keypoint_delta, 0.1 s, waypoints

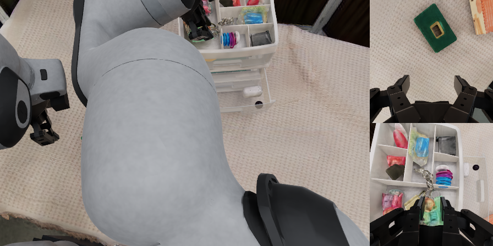R 44 616 436, 42 91 7, 13 1 -99, 24. L -293 692 250, 0 100 0, 26 0 -96, 71. Camera 843, 0 94 33, 100 0 0

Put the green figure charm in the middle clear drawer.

R513468450481505494487503546 L500499500499501505501500496
